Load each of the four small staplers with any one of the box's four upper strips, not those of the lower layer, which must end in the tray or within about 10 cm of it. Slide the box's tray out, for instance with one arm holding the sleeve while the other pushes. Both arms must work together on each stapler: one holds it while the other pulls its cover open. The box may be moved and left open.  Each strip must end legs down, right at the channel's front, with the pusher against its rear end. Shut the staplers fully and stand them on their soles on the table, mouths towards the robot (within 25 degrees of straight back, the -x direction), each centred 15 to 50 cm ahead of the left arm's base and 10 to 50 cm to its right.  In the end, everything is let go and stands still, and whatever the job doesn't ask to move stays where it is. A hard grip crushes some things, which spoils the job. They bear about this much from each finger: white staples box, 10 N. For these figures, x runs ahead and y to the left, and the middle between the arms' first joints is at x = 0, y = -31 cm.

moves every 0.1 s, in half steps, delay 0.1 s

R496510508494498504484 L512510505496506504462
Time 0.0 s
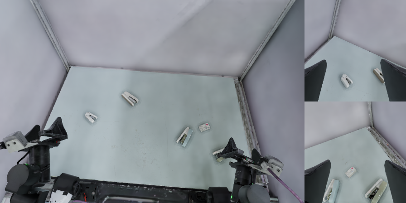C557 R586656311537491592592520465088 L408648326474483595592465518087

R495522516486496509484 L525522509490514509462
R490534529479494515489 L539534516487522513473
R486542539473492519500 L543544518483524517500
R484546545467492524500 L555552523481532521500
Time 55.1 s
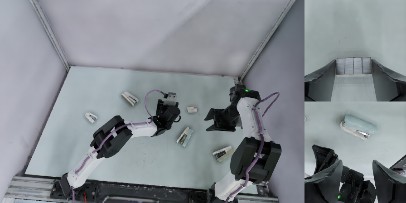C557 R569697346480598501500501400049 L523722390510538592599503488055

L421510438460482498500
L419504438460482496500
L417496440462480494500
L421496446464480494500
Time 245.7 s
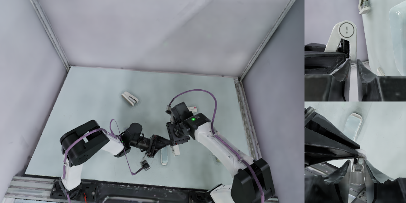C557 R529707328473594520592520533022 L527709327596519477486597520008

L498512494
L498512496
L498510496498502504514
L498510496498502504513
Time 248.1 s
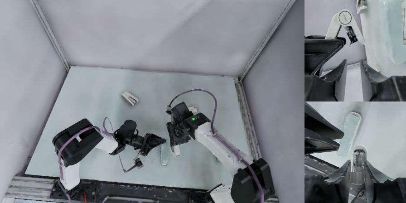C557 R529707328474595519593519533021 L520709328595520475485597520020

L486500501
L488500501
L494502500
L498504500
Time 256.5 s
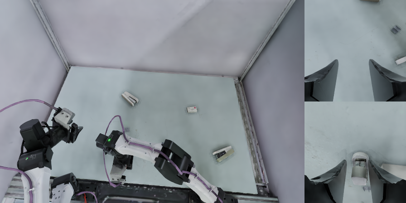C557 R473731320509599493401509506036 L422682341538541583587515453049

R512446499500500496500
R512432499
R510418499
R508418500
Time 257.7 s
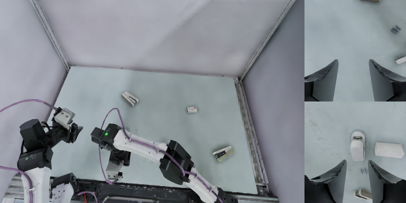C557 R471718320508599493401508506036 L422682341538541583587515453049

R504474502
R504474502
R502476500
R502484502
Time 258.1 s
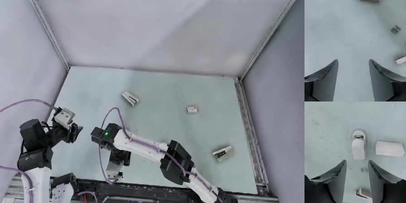C557 R472716320508599493401508506036 L422682341538541583587515453049

R500492502
hold
R500506500
R500508500
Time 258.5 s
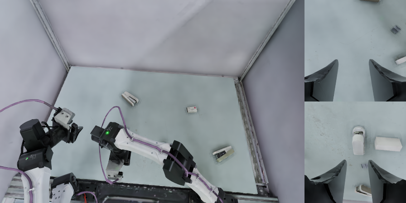C557 R472713320506600494400506506036 L422682341538541583587515453049

R502510500
R502510502
R502510502
R502508502
R500508500
R500508500
R498518500502500500464
R494528502502500504464
R496532500502500502477
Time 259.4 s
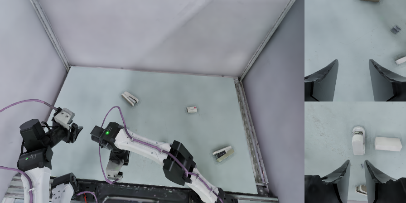C557 R472714320506600494400507507012 L422682341538541583587515453049

R496524502
R492514504
R496514504
R496512504
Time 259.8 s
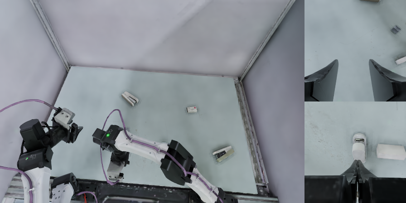C557 R472719320507600493401507507000 L422682341538541583587515453049

R496508502
R496506504
R496506502
R498504504502500502500
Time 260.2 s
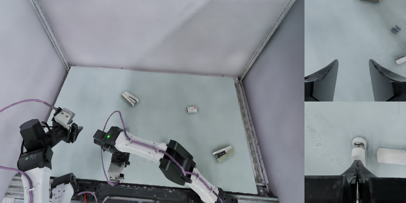C557 R473722320507600493401507507000 L422682341538541583587515453049

R496502502
R498504502
R498506502
R500508502
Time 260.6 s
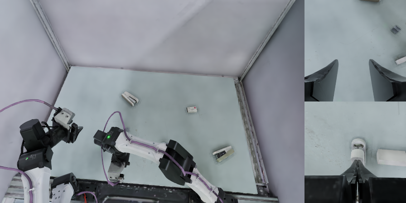C557 R472723320506600494400507507000 L422682341538541583587515453049

R500508502
R500510502
R502510502
R502510502
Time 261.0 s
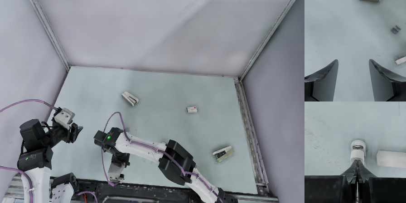C557 R472724320506600494400506507000 L422682341538541583587515453049

R504510500500498498500
R504508500
R504508500
R504508500
R504508500
R504508500
R504508500
R504508500
R504506500
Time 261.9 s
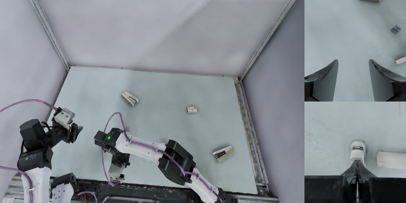C557 R472725320506600494400506507000 L422682341538541583587515453049

R502506500
R502506500
R502506500
R502506500
R502506500
R508496498498500496500 L510500507506508500500
R512488495498500492500 L523498515510516499500
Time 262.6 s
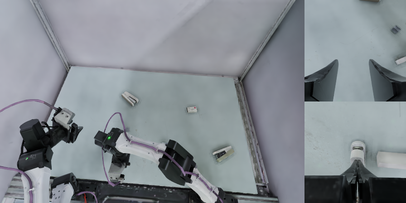C557 R472725320506600494400506507000 L422682341538541583587515453049

R512474495498500494500 L537510522512524495500
R512460493498500494500 L549526525512532493500
R504448498498502498500 L560552527506536492500
R496442500 L561558525503538490500
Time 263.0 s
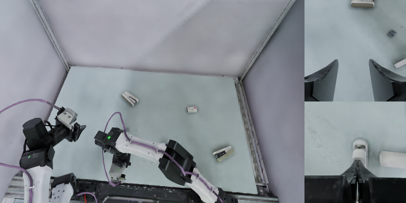C557 R474723320509599494401509506000 L427683343546537580582516445049

R492444502500504504500 L553546521506532492500
R498456500500506504527 L543536518506528492500
R506468500500510502527 L537528512508522494500
R506468500502512504524 L534526508506520494500
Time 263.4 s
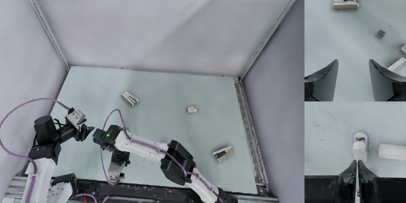C557 R473719320509599494401509506014 L434690346559536572574511434049

R506466500502512504500 L530530504504518496500
R506466500502512506500 L526526503502516496500
R506464502502512506500 L522524503500514496500
R506462502502512506500 L522524501500514496500
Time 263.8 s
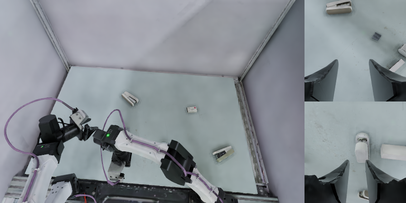C557 R474719320510599493401510508027 L437693347564535568570510429049

R502456504504512508500 L522526499500514496500
R504456504505514510500 L522528497500512496500
R504454504505512510500 L520522495502512498500
R502454504505512510500 L516516495502508498500
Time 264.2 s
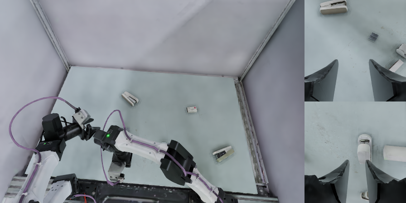C557 R475720319511599493401512510027 L439696348568535565567508426049

R496452506505510512500 L510514495502506498500
R494452508505508512500 L508514494500506498500
R494452506505508512500 L508516492
R494456506505508512500 L508516492
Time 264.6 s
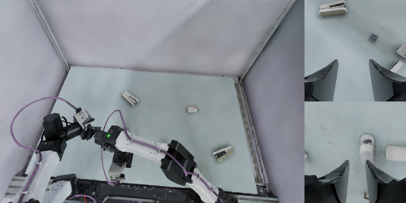C557 R476719319510599493401511512027 L440696348569534564566509425049

R494466504502506508500 L506514492
R494484502 L504508496
R496500500
R500508498
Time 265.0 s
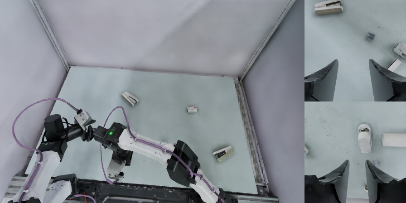C557 R475712320505600495401506515027 L441698347570534563565507424049

R502512496
R500512498
R500512498
R500510498
R500510498
R500510498
R500510498
R500510498
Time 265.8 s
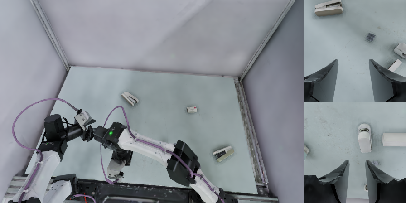C557 R475713320505600495401506515027 L441697347570534563564508424049

R498506500
hold
hold
hold
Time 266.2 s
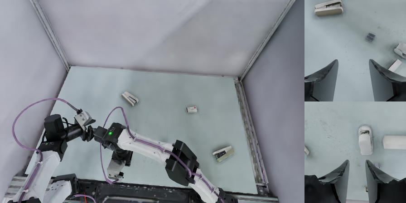C557 R475714320506600494401507515027 L441697347570534563564508424049

hold
hold
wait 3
R516496501502514502500 L525516509504514496500
R530494504504528502500 L547534518506528494500
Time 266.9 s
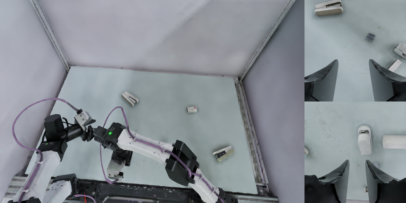C557 R475714320506600494401507516027 L441698347570534563564508424049

R534494504506530502500 L551534521508530492500
R542484506508538506500 L558534527511534489500
R544472508513544509500 L562520533521538487500
R538470508513540509500 L556498533529534488500
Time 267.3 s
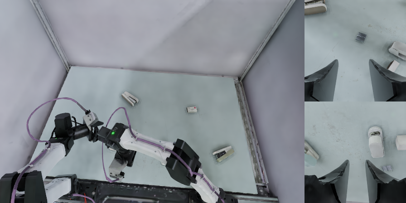C557 R481716320508599493405510528027 L449707349580533550553501415049

R541474510513544509500 L558510529523536487500
R543480512512546507500 L556512529523534487500
R542488508510540505500 L552510527519532489500
R545486510512542505500 L550520529515530489500
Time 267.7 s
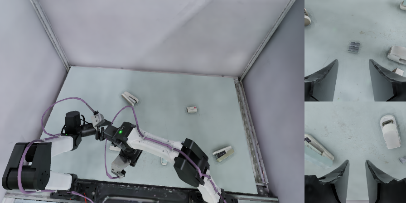C557 R488715321506600494412508546027 L458715351589528536538499408049

R547484512512544507500 L546518536517528489500
R541484510512538505500 L538512534518522491500
R547484512512544505500 L525522523512514493500
R549486513514550505500 L513520517512508495500
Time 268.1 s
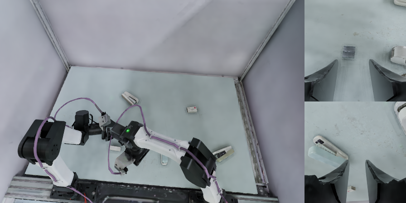C557 R495715321505600494422507562027 L464723352594525525527496404049

R561490511514556505500 L507508520514506495500
R563488513516560505500 L505500518510504495500
R561486513516562507500 L505484518512504497500
R557486513516562507500 L503478518512504497500
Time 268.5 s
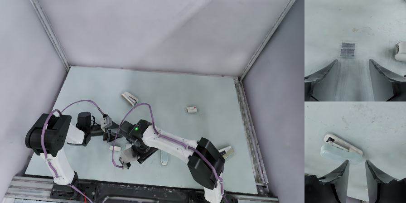C557 R504714322504600496440506579027 L465728352594524524526497403049

R557490513516564505500 L503480516510504497500
R557492513514564505500 L503480516510504497500
R557494513514564505500 L503484512508502498500
R557494511514562505500 L500490506
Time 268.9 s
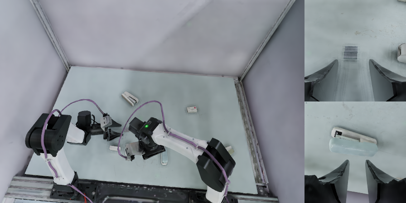C557 R513714323502600498465503594027 L465726354595522524524500403049

R557494511514562505500 L500494502
R555494509516560505500 L500494502
R555494511514560503500 L500496502
R555494511514560503500 L500496502
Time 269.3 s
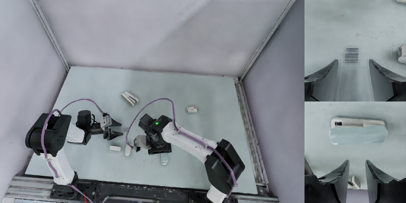C557 R522714323501600499493501600027 L465725354595522523524501403049

R553496511514560503500
R555498509514560503500
R553498509516560503500
R551498511516560503500
